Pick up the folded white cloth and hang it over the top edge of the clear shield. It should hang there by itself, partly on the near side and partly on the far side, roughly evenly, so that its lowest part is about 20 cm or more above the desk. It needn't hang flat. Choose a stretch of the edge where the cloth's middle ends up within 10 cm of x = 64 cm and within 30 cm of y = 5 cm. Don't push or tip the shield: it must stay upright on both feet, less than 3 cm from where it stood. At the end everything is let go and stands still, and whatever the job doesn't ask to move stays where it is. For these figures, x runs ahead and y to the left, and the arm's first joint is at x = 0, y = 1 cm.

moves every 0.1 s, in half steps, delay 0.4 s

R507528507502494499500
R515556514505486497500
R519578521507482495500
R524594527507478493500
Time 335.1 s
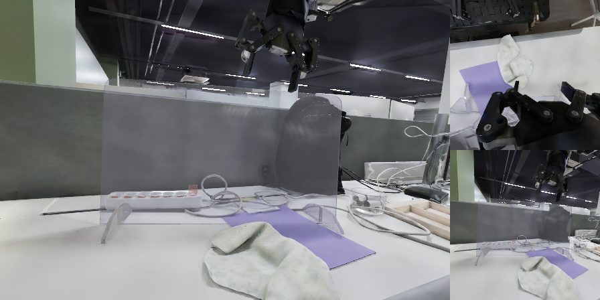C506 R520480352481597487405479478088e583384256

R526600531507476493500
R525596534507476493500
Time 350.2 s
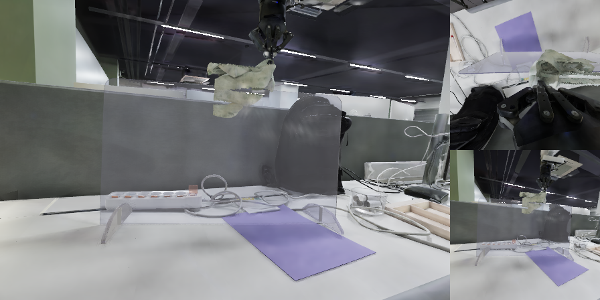C506 R532450420501600501401501489001e565390304

R489454548501494504498
R491458540501494504498
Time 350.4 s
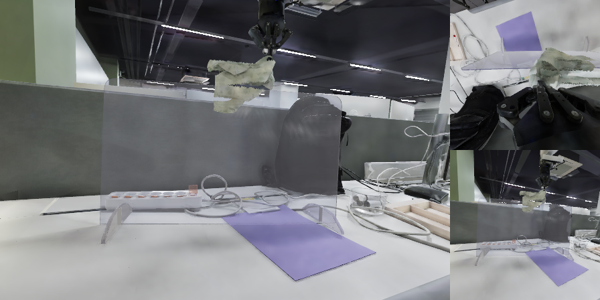C506 R532447422502600500401502489001e564392308

R493470532501496504498
R493484522499496506498
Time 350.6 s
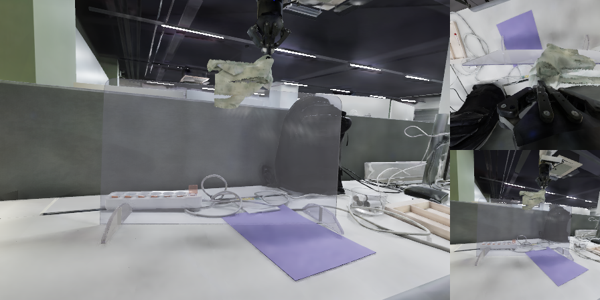C506 R531446425502600500401502489001e563394312

R496490515499496506498
R495492511500496507498
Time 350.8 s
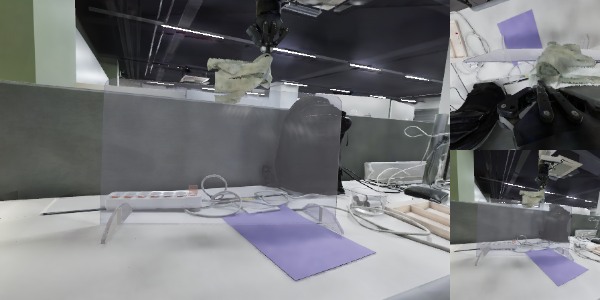C506 R531443428503600500401503489001e562396315

R496492508500496507498
R498492504500496507498
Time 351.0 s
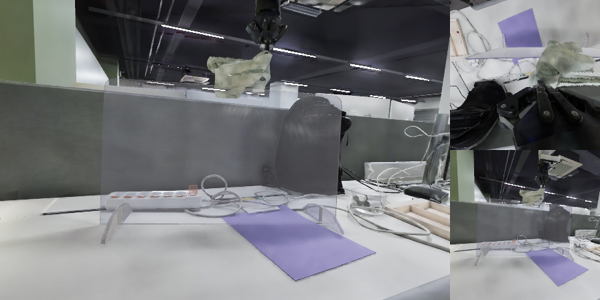C506 R531441429503600500401503489001e561398317

R498494501
hold
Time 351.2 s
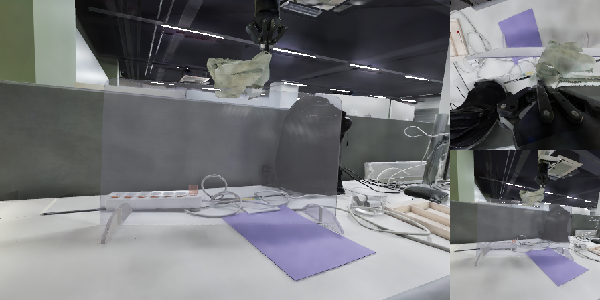C506 R530441430503600499401503489001e561399319

hold
hold
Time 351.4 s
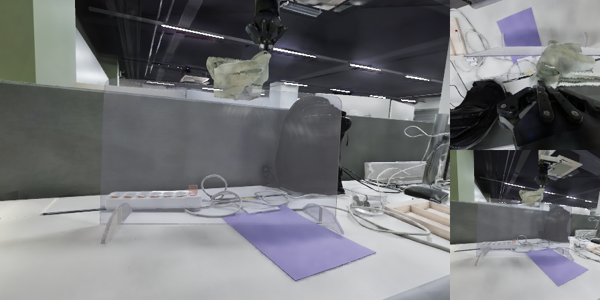C506 R530441431501600500401501488001e561400319

hold
hold
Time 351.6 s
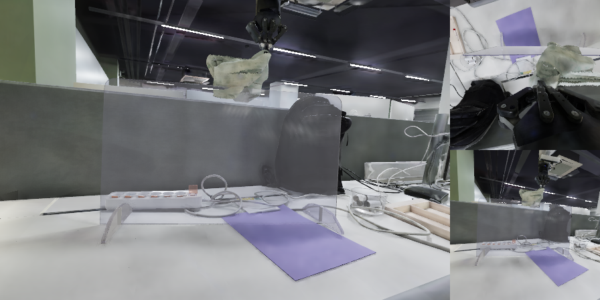C506 R530440431500600500401500487001e561400320

hold
hold
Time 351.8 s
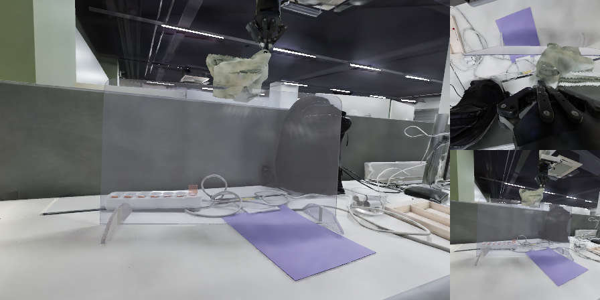C506 R530440431500600500401499487001e561400320

hold
hold
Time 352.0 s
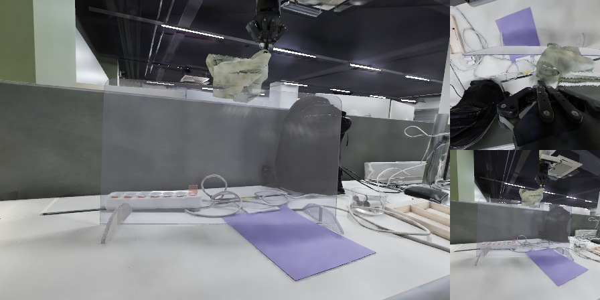C506 R530440431500600500401499487001e561400320

hold
R504504473
R505508448501500497498
R509522431
R510530423
R513550431
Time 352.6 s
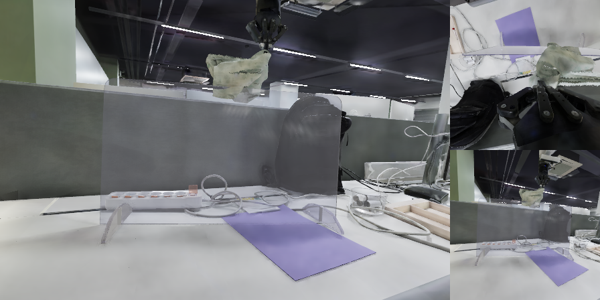C506 R530440431500600499401499487001e561400320

R515566441
R515558458505502497498
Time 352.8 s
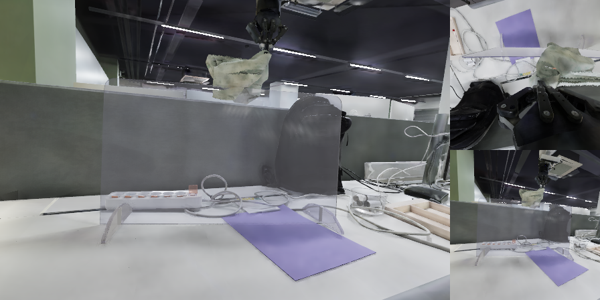C506 R530441429500600498401499486001e562398318

R515558468505502497498
R512552475507502495498
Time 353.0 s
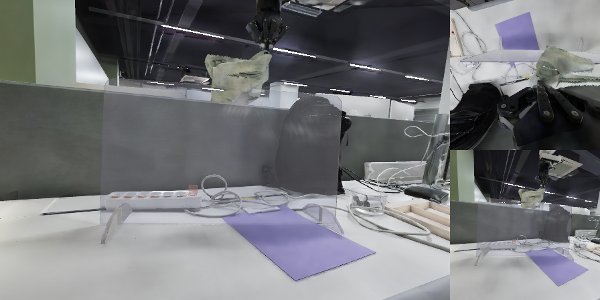C506 R530443425499600498401499486001e563395313

R510548479507502495498
R509534482507500495498
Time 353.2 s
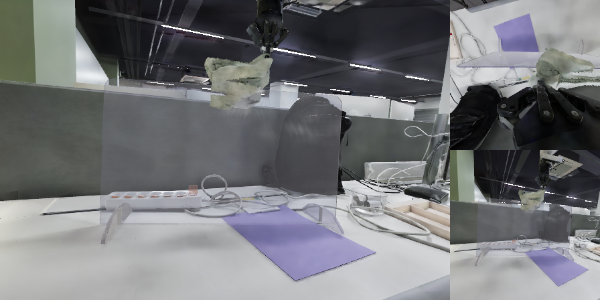C506 R530447422499600497401499486001e564393309

R509528484507500495498
R508522487507500495498
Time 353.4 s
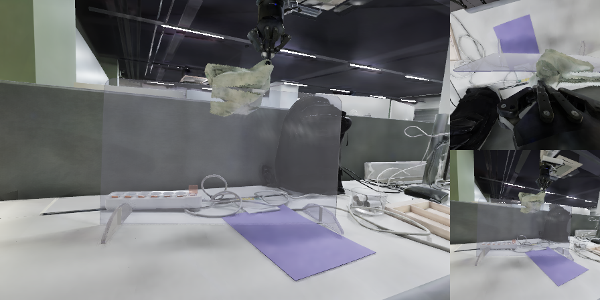C506 R530452420499600497401498486001e565392307

R509520489507500495498
R508520490507500495498
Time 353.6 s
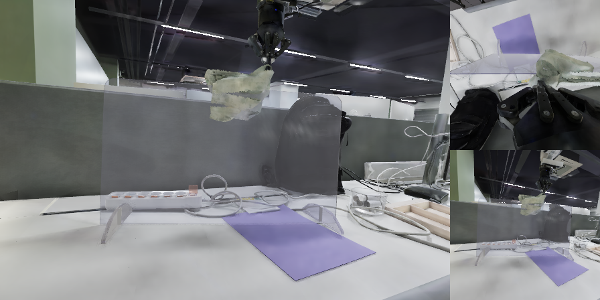C506 R531455420499600497401498486001e565391306

R508520490507500495498
R509522489507500495498
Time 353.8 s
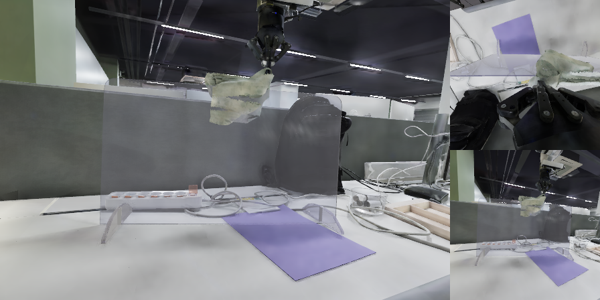C506 R531457419499600497401498486001e565391305

R508522487507500495498
R508514490507500495498
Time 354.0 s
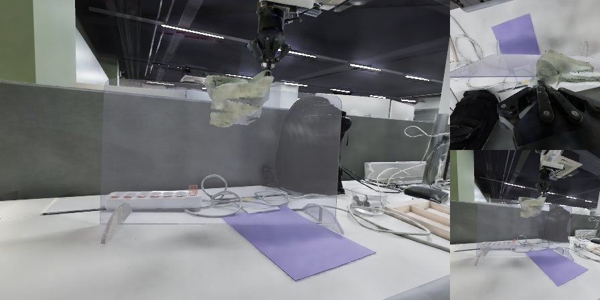C506 R531459419499600497401498486001e565391305

R508508487505500494498
R508502490507500495498
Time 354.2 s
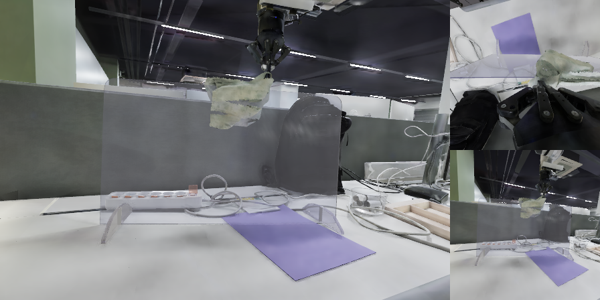C506 R531460419499600497401498486001e565390305

R508500490507500495498
R508500490507500495498
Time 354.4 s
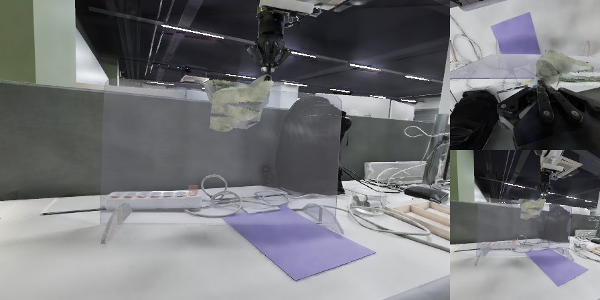C506 R531462419499600498401498486001e565390305

R506500491507500495498
R506502491
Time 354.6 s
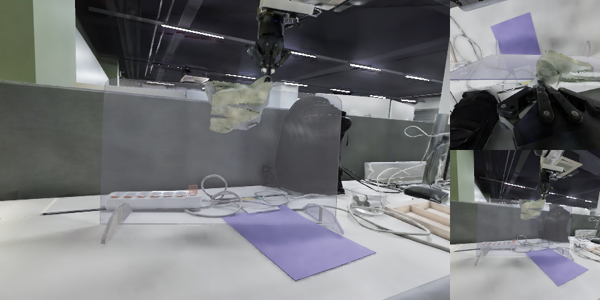C506 R531462419499600497401498486001e565390305

R503502491
R503502493
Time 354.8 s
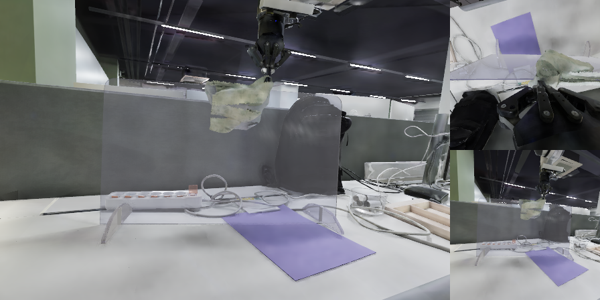C506 R531462419499600498401498486001e565390304

hold
hold
